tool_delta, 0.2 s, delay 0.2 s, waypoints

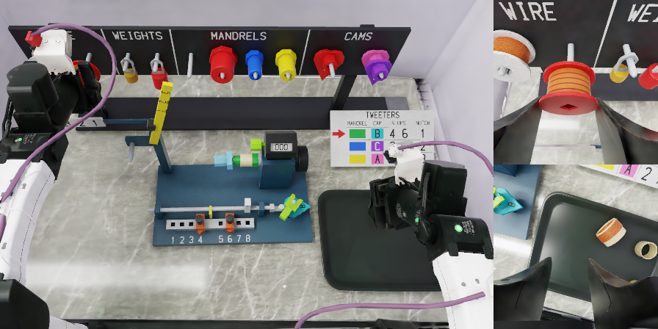R 304 760 297, -18 76 62, 96 -1 29, 47. L -325 648 517, -2 31 95, 100 1 2, 66. Camera 951, 2 89 46, 100 -3 0

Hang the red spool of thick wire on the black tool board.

R499499500500499500499 L502500507501500499459
